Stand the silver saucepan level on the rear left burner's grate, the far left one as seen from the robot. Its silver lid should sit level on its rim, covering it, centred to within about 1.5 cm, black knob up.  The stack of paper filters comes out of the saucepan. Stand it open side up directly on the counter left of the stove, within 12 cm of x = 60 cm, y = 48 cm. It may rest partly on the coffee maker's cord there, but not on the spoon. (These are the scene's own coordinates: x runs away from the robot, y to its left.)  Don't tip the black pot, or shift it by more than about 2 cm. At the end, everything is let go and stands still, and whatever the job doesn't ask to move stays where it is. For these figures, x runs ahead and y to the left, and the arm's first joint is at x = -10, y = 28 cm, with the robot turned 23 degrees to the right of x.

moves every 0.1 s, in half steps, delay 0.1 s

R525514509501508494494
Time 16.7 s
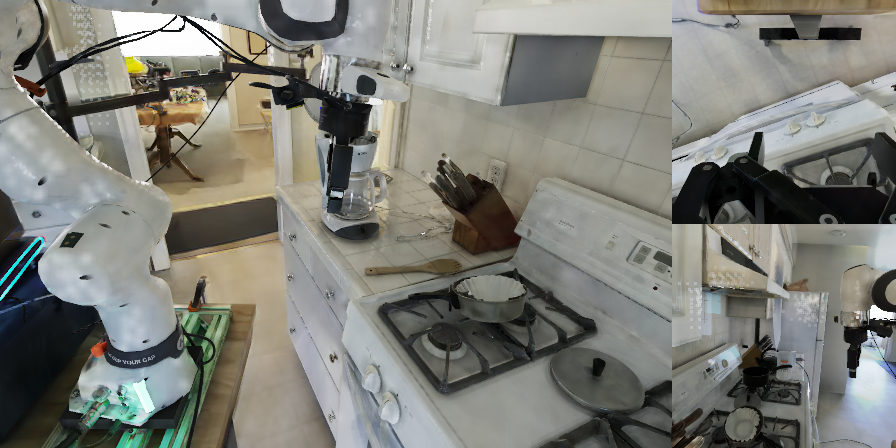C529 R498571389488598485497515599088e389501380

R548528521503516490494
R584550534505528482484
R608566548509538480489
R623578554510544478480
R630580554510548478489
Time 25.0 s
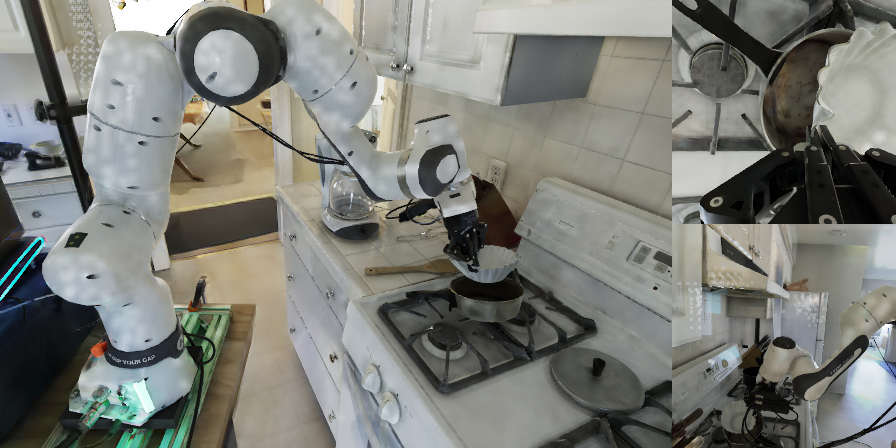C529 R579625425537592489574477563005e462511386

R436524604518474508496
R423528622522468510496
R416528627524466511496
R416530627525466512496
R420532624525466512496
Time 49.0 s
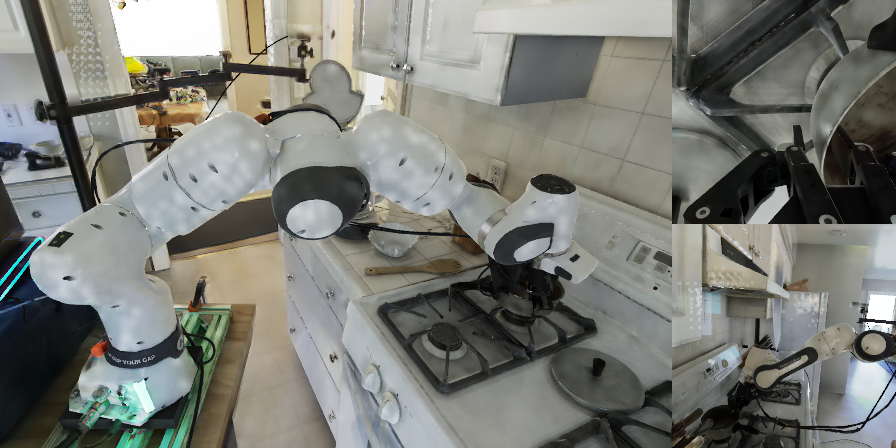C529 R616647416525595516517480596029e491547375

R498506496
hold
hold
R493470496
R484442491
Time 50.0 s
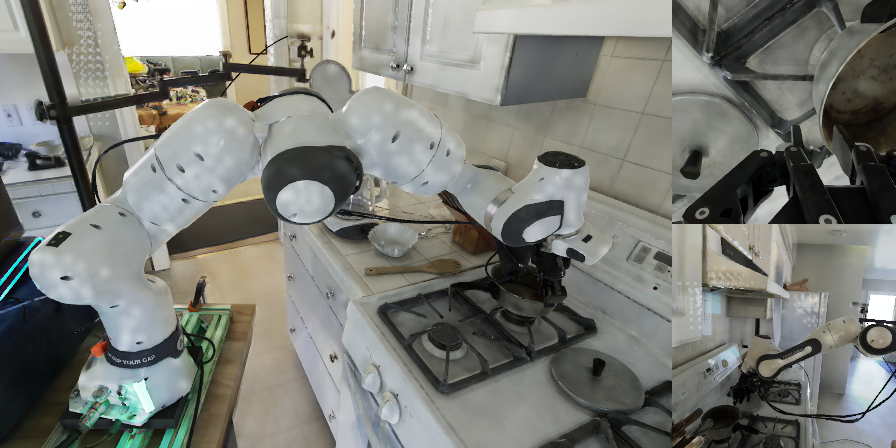C529 R617634410528595513515483597032e488541373

R503496361480466479505
R515512357477462475509
R520516360476460473505
R523524396482468478507
R524532431488476484500
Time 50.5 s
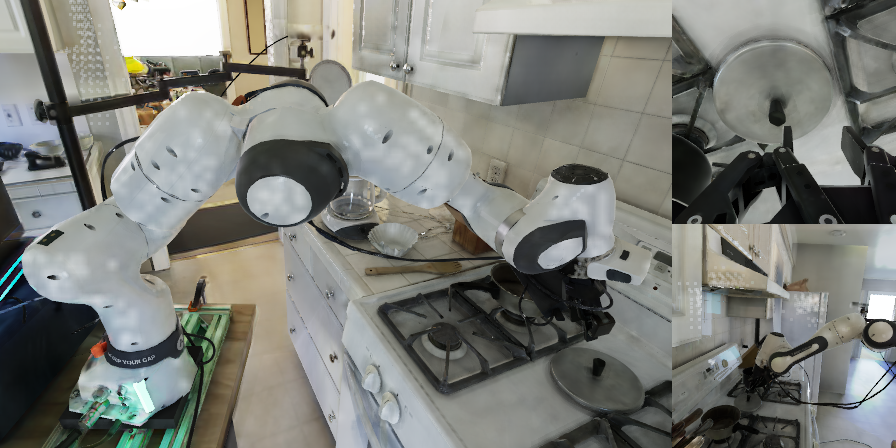C529 R621632383539592506495496600044e485538364

R516528472494484490500
R511516497498488492500
R509504508500492493500
R508496507500494496500
R506494506500496496500
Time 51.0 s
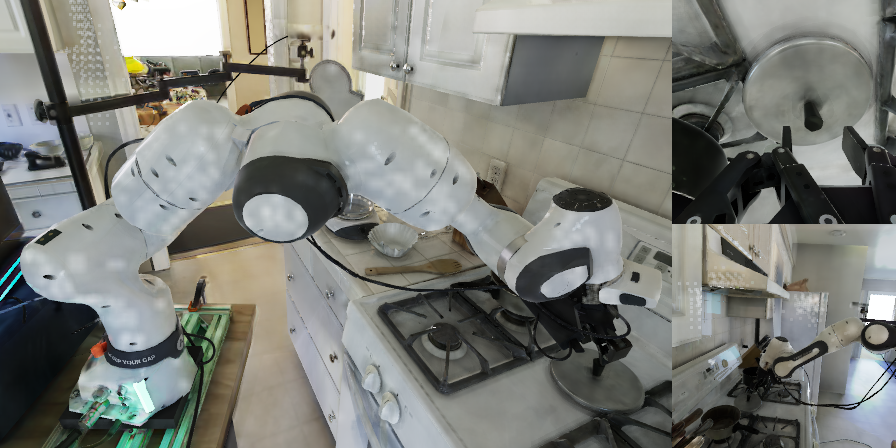C529 R623637376542591505488500599046e486540361

R506494506500496496500
R504496505
hold
hold
R496504502
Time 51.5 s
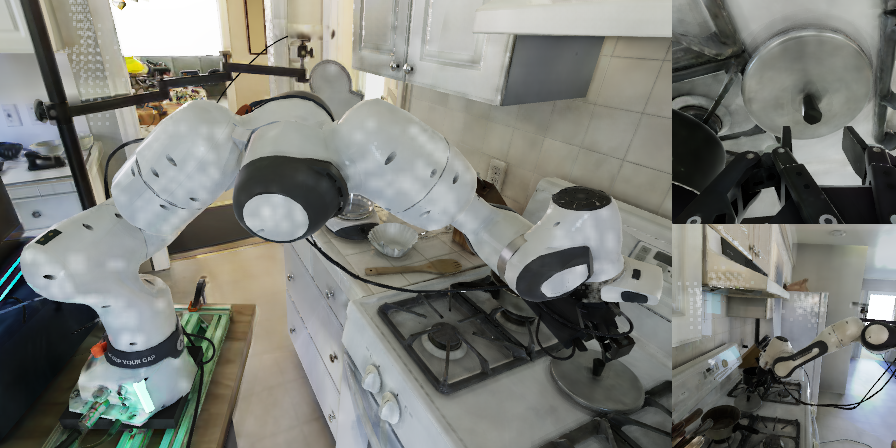C529 R624636377544590505486501599046e486540361

R496504502
R496502502
R497500501
R497500501
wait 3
R505520503497500494500
R510542506493500489500
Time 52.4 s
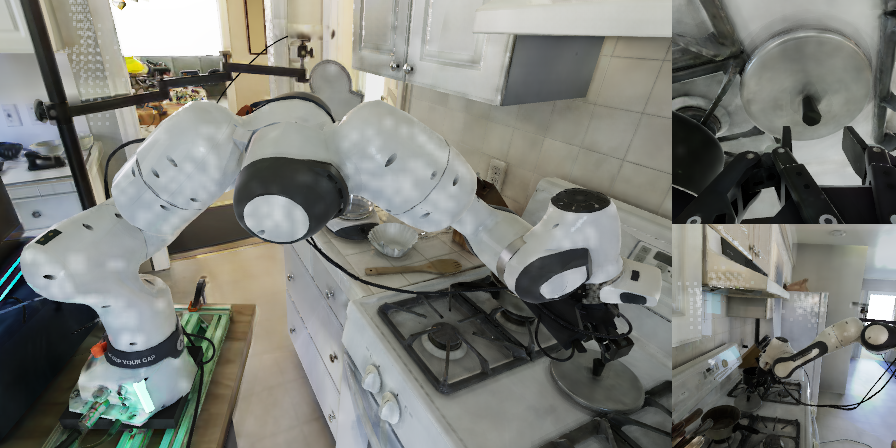C529 R624636377544590506486501599046e486541361

R518562505489500487500
R525574505489502487500
R529564503493502492500
R531548499496504495500
R534532492496504495500
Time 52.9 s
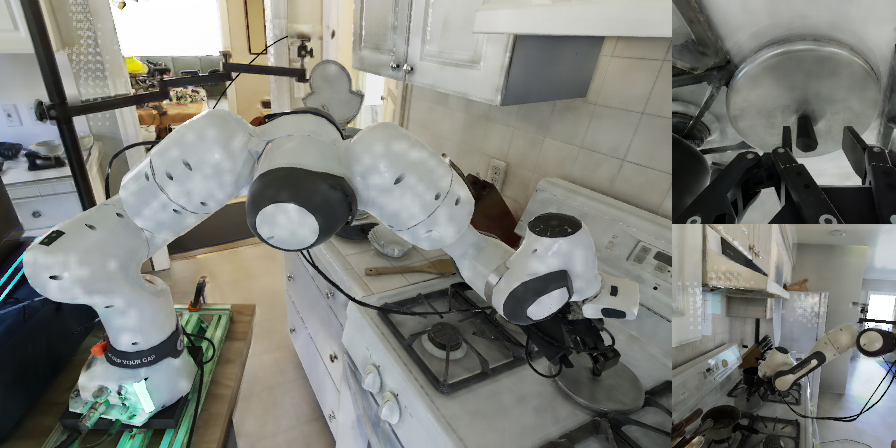C529 R625647379549587504484505599046e489546363

R536522489496506495500
R531514490496506495500
R527508493497504498500
R522504494497504498500
R518500492
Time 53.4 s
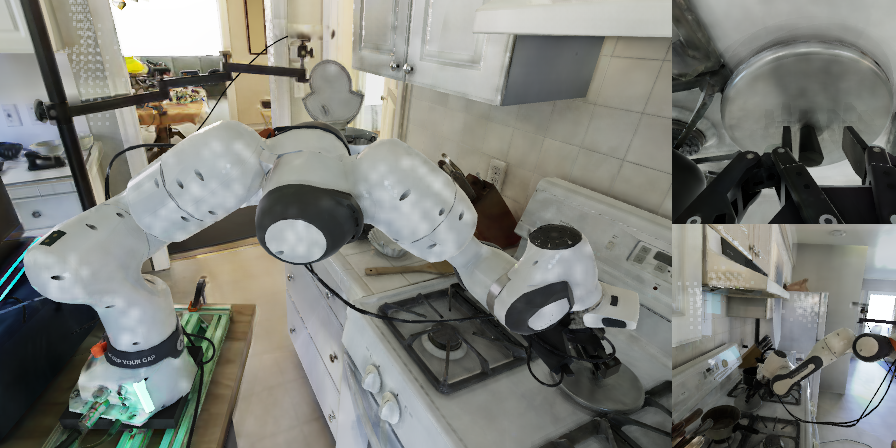C529 R628651379550587504484505599046e491550364

R516500493497504498460
R513502494497504498460
R510502494497504501460
R507504495497504501469
R504502498499502502479
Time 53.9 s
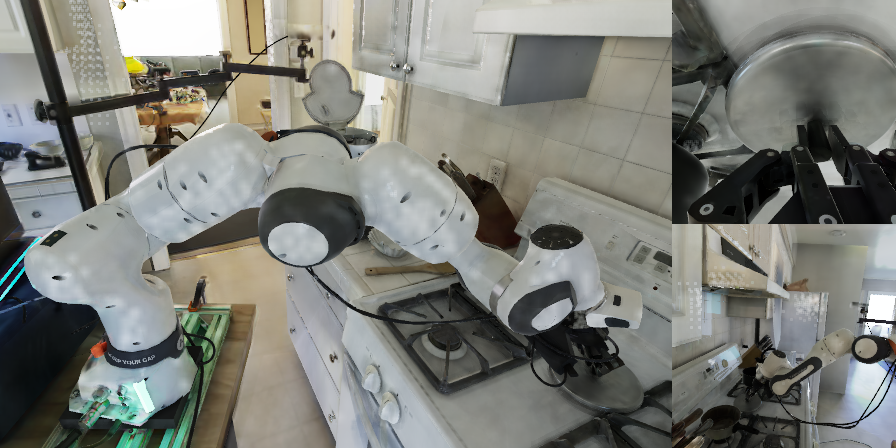C529 R630651379551586503485506599021e491552365

R499502497499502502481
R498502496499502502481
R498502496500500500481
R498502496
R498502496
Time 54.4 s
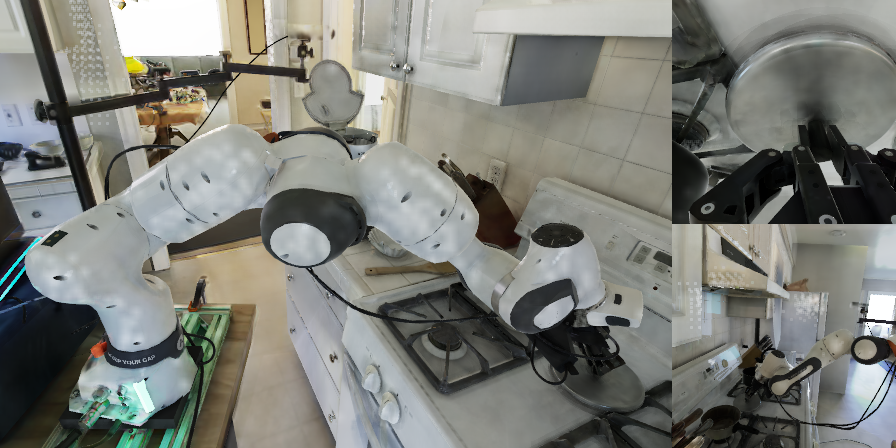C529 R631651379551586502486506599020e491552365

R498502496
R498502496
R498474496
R498446496
R496394500
R494344506
R485332551502500504490
R467348598505498507490
R449404653507498511490
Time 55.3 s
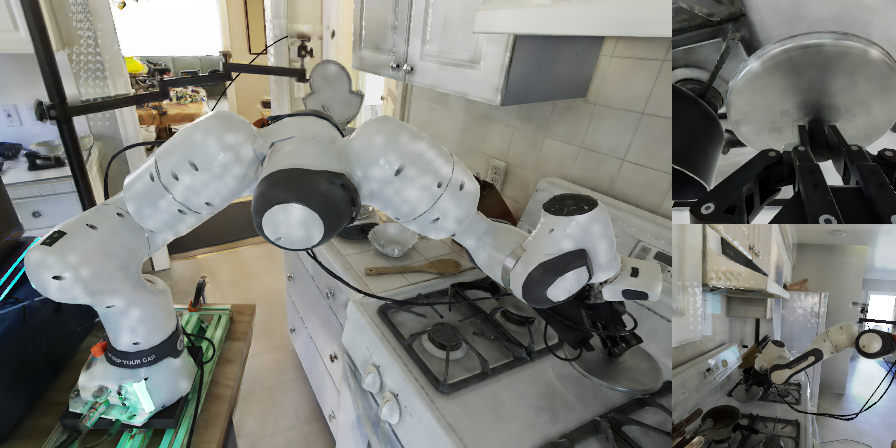C529 R632637378552586500487508599020e489546365

R439454684509498512490
R435488693511498513490
R437500687511500513490
R444498650507500511490
R453490618506502510490
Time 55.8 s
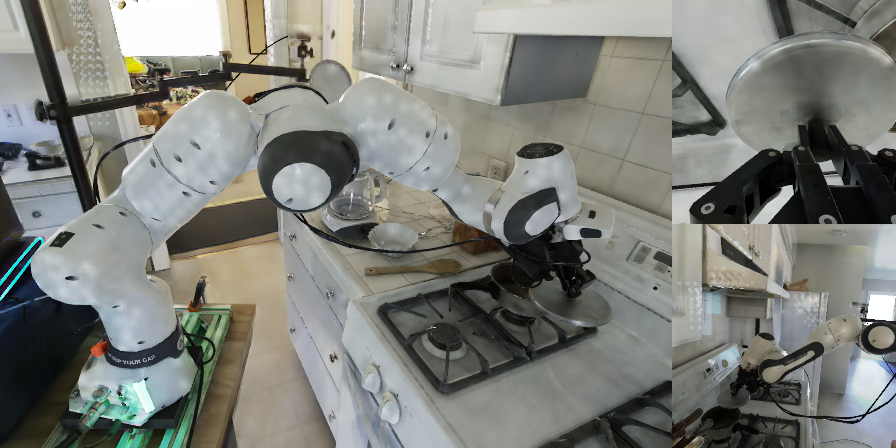C529 R626628411546589504485503599020e487539377

R466484568503502506490
R477480533
R485478510
R487478502
R487478506
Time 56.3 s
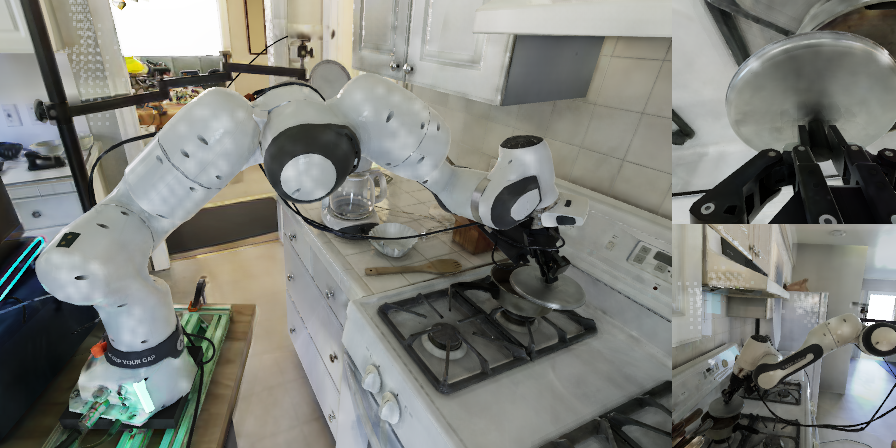C529 R622629422544590505486502599020e487539382

R487478511
R486480513
R485488510
R487496506
R490504501
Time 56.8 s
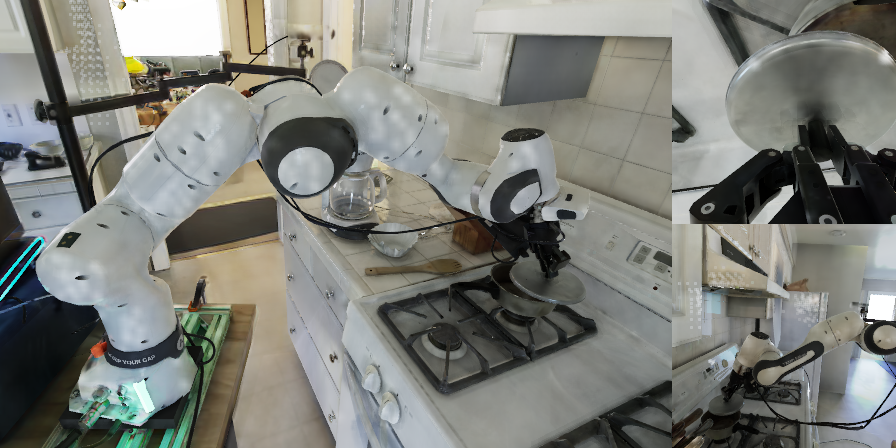C529 R622625423544590506487500599020e486537382

R495506497
R500504496
hold
R504498500
R503498502
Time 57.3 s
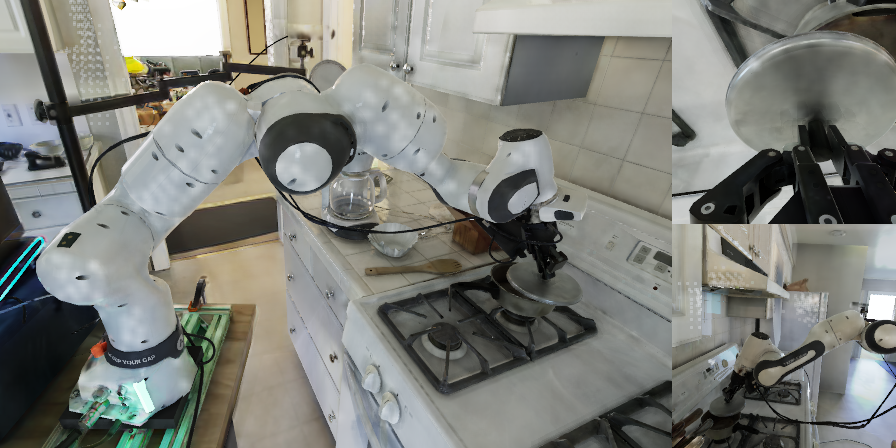C529 R620626423543590505486501599020e485536382

R503498502
R503498502
R503500502
R503500502
R503500502
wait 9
R496504523
R490506542
R485510563
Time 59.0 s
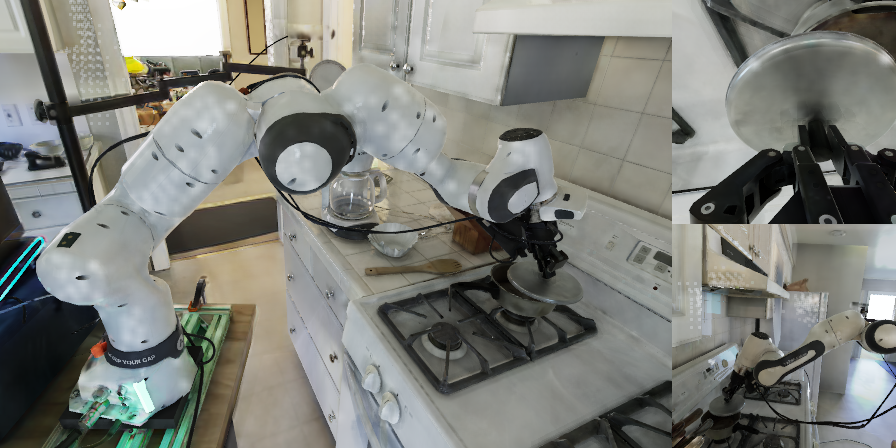C529 R620626423543590506486501599020e485536382

R480512576
R485520558
R493528537
R500530512
R506530497
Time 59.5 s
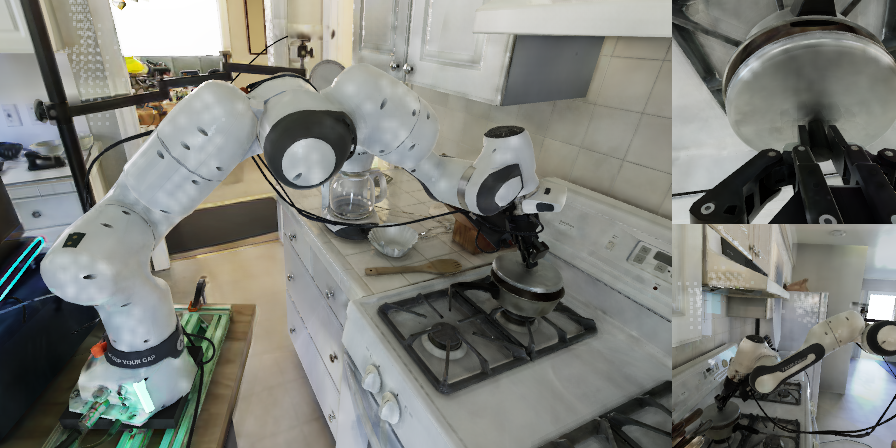C529 R617628436542590508483499599020e485537387

R507528492
R506524494
R506516497
R505510499
R504504500
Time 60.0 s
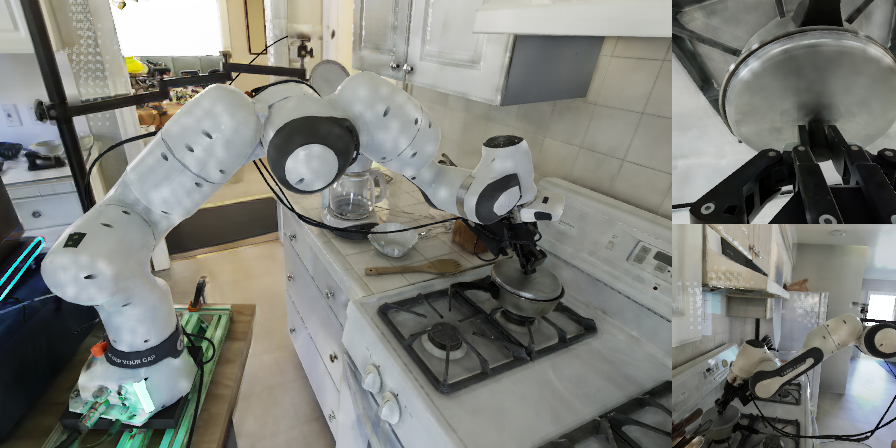C529 R617632435542590508484499599020e486538387

R504502500
R504502500
R504502500
R504502500
R504504498
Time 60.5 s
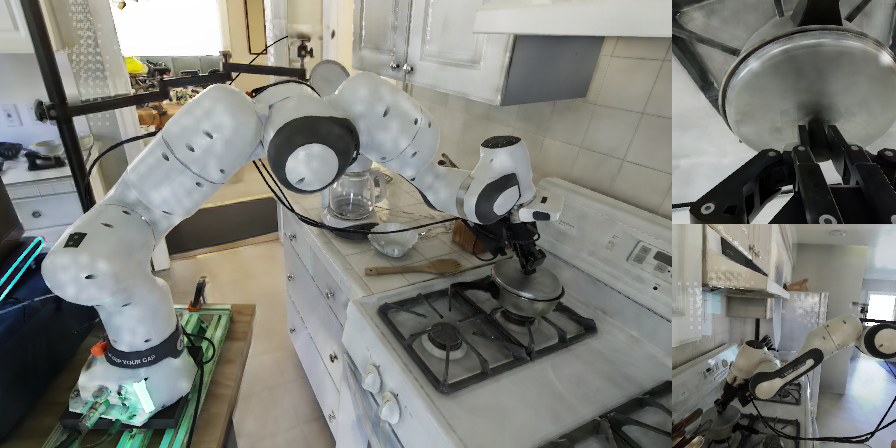C529 R617632435543590507485500599020e486539387

R504504498
R502504497
R502504497
R502504497
R502504497
R501504498500500500524
R501504498500500500524
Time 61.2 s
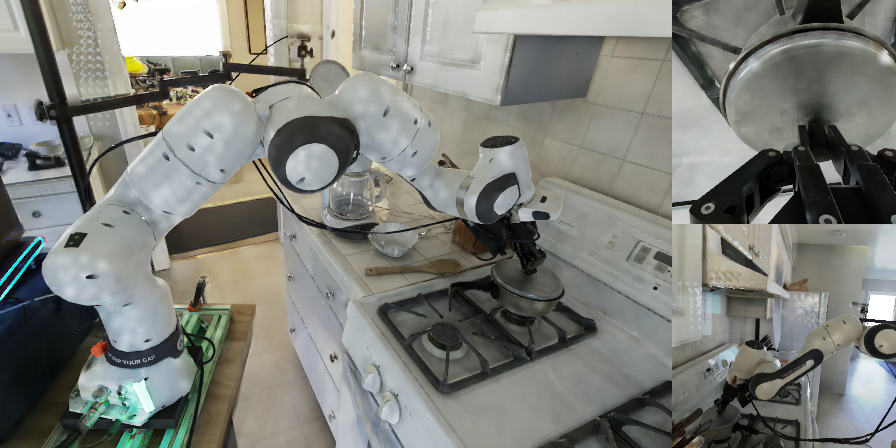C529 R617632435544590506486500599020e486539388

R500504500500500500524
R499500502502500501514
R487466502502500501511
R475438499503500499506
R445406492502498501519
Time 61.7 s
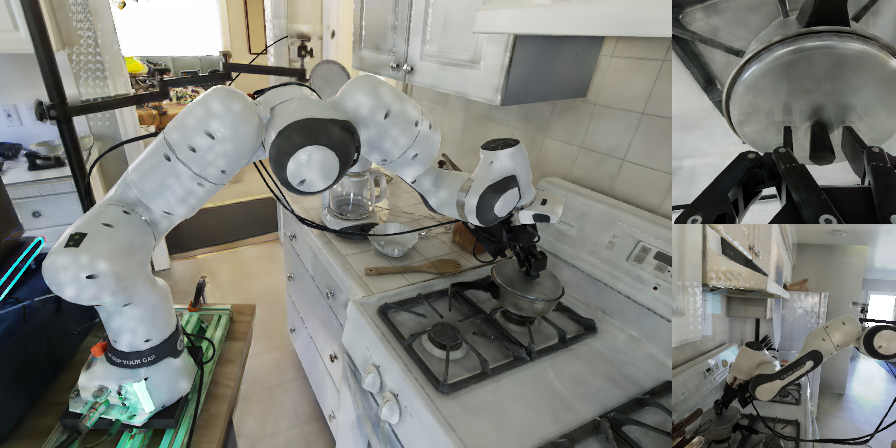C529 R618633434544590505486501599047e485538388

R412384484501498503513
R393394478501500505520
R382410472500500507511
R399446475500500507508
R420476482502500508500
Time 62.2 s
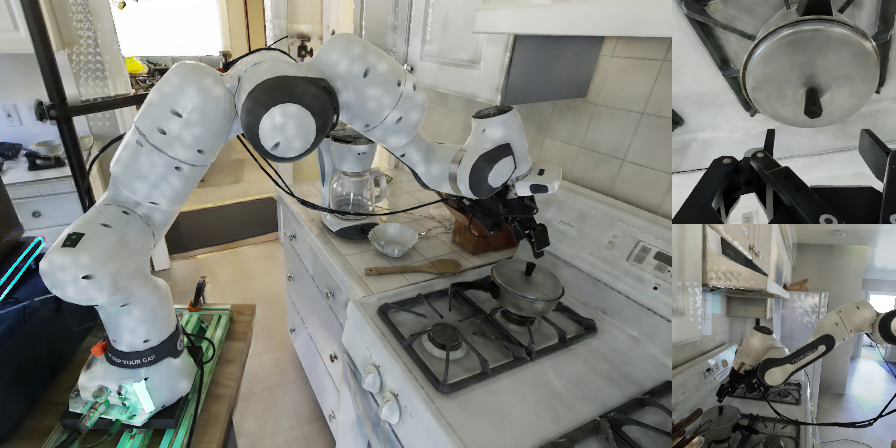C529 R613617433546588506485501599070e479527385

R439494490502500508500
R454502496503500506500
R463500500504500505500
R468496500504500505500
R472492500
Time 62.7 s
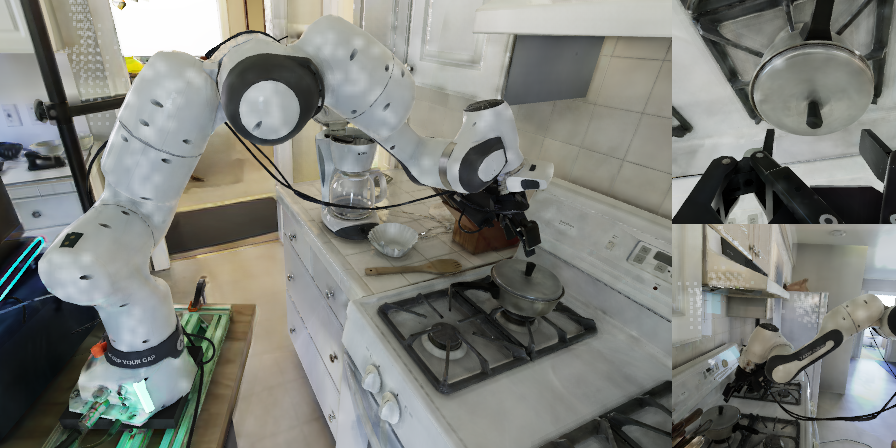C529 R606614431544589505485502599071e474521384

R478494499
R487498499
R494502499
R500504500
R504504500
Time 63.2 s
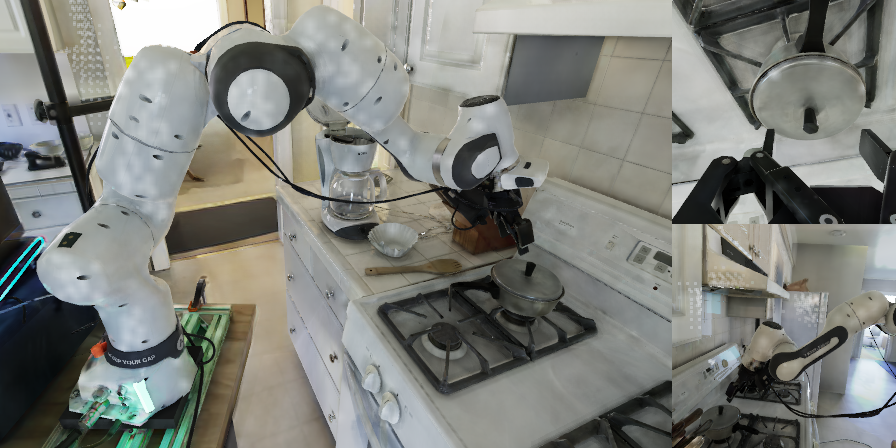C529 R602613431543590506486500599071e471519383

R506502501
R508502502
R508502502
R507502504
R505502503
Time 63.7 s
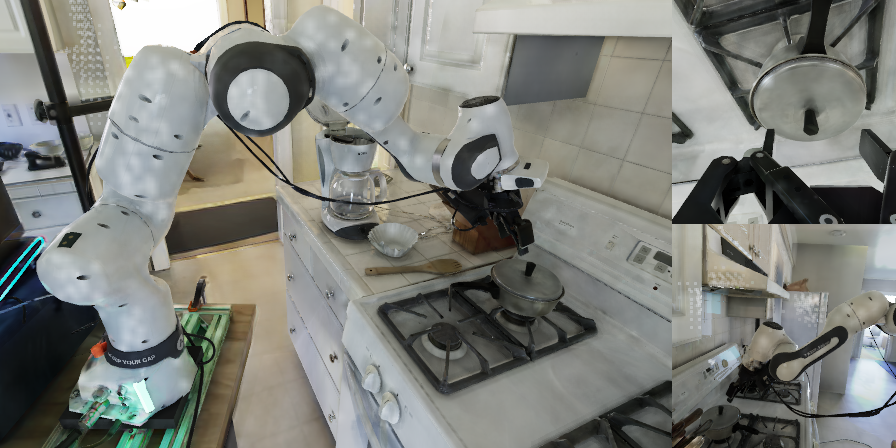C529 R602613431543590506485501599071e471519383

R505502503
R505502503
R505502503
R505502503
R506502501
R506502501
R505500503
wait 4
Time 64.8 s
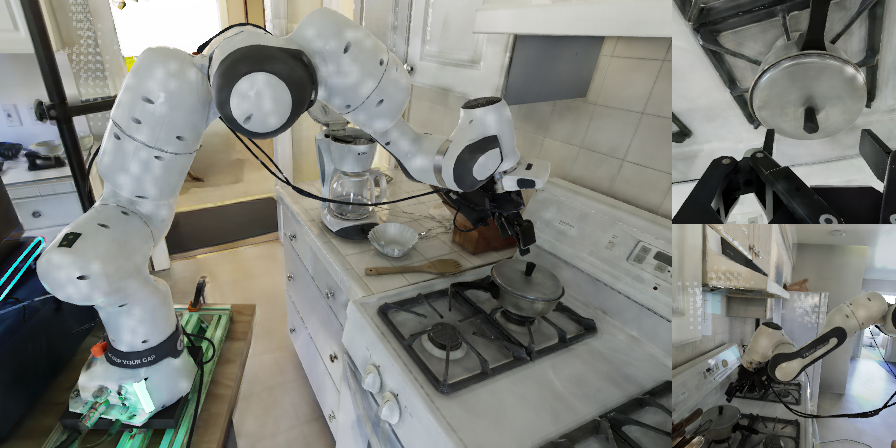C529 R603613431543590506485500599071e472519383

hold
hold
hold
hold
hold
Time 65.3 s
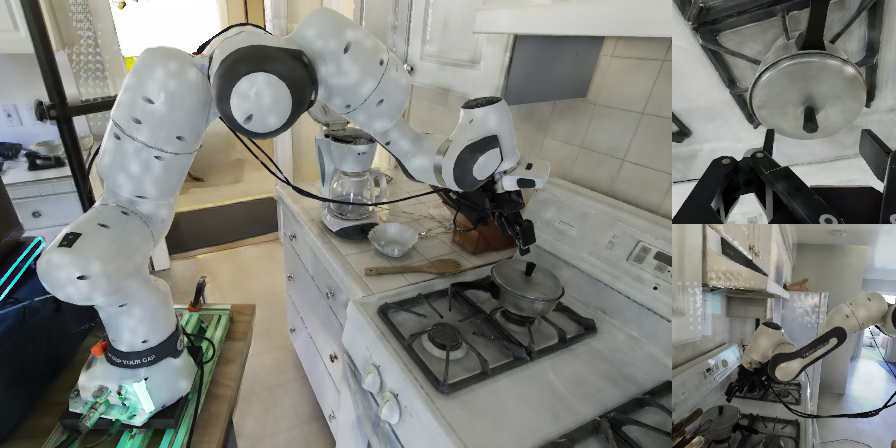C529 R603613431543590506485500599071e472519383

done
